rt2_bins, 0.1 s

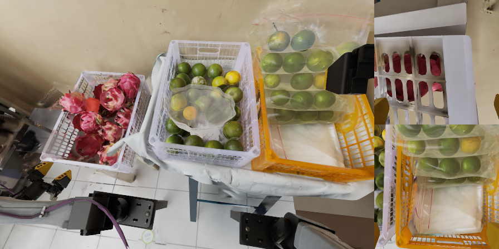R 277 -269 990, 47 2 -88, 3 -100 -1, 93. L 103 602 555, 90 -23 -37, 25 97 1, 92. Camera 58 -5 1238, 40 12 -91, 13 -99 -7

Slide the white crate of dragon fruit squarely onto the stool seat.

0 128 128 128 128 128 128 0 132 127 129 126 128 130 0
